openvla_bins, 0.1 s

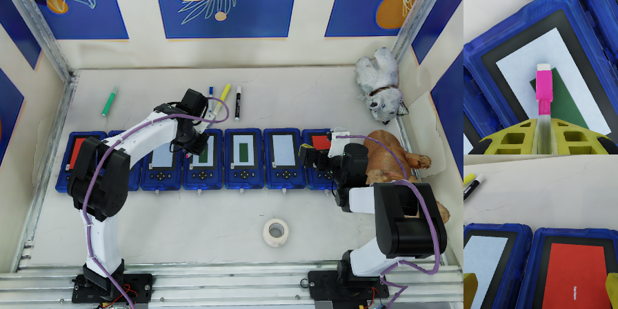R 264 -26 1042, -23 -55 80, 97 -9 22, 93. L -105 -23 1061, 14 24 96, 88 41 -24, 8. Camera 970, -1 -50 -87

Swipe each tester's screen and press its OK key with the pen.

128 128 128 128 128 128 255 128 136 124 127 128 128 0
